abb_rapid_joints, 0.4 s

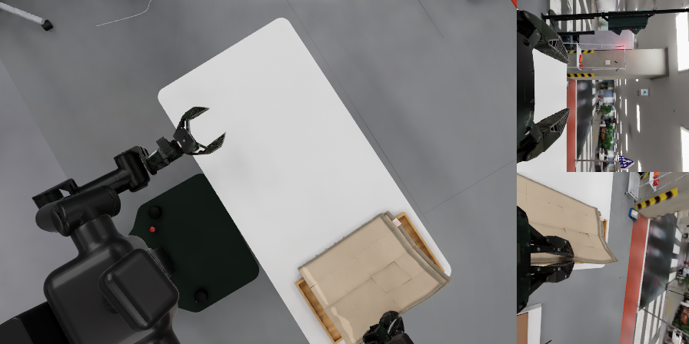R joints -30 -66 11 -93 -66 61 -6, 580 -505 222, 70 -5 -71, 5 -99 12, 9. L joints 38 16 9 -127 17 -9 7, 418 325 226, 100 7 5, 7 -100 0, 94. Camera 387 32 1440, 4 6 -100, 87 -50 0
T_ROB_R: MoveAbsJ [-30.0,-66.4,11.4,-93.0,-66.1,61.2,-6.2], vmax, fine, tool0;
T_ROB_R: g_MoveTo 9.3;
T_ROB_L: MoveAbsJ [37.9,15.9,8.6,-127.1,16.8,-8.5,6.6], vmax, fine, tool0;
T_ROB_L: g_MoveTo 94.2;

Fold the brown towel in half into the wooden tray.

T_ROB_R: MoveAbsJ [-30.9,-67.3,12.4,-91.8,-63.9,60.1,-3.8], vmax, fine, tool0;
T_ROB_R: g_MoveTo 0.0;
